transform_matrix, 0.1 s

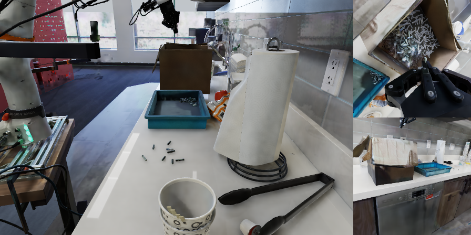R 706 301 348, 41 20 -89, 76 46 45, 5. Camera 383 -968 380, 23 89 -39, 97 -25 0
matrix: -0.500 0.764 0.407 0.706 0.865 0.461 0.197 0.301 -0.037 0.451 -0.892 0.348; gripper: 0.005

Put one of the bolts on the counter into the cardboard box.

matrix: -0.491 0.762 0.422 0.715 0.869 0.457 0.187 0.312 -0.050 0.459 -0.887 0.358; gripper: 0.000
